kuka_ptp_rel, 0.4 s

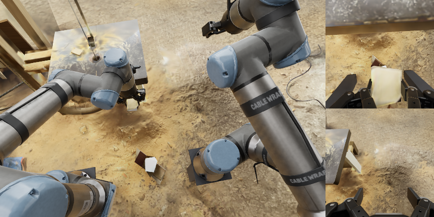R joints -72 -54 -112 -76 83 16, 380 -350 924, 47 1 -88, 0 -100 -1, 87. L joints -114 -89 -124 -61 87 -21, 313 1 624, -7 -3 -100, -4 -100 3, 53. Camera -88 -70 1455, 39 -7 -92, -18 -98 0

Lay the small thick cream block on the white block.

L: PTP_REL {A1 -5.34, A2 -12.88, A3 -10.10, A4 23.54, A5 0.99, A6 -7.48}
L: GRIP(13.6)
